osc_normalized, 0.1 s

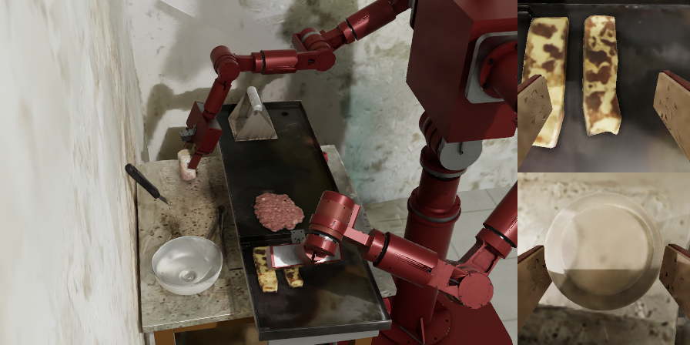R 656 -205 65, 42 7 -90, 18 -98 0, 65. L 458 308 146, 0 -64 -77, -100 0 0, 60. Camera 685 1262 1143, -12 -78 -61, -99 15 0

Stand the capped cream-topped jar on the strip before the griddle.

[0.020, 0.001, -0.035, 0.000, 0.000, 0.000, -0.62, 0.000, 0.000, 0.000, 0.000, 0.000, 0.000, -0.62]
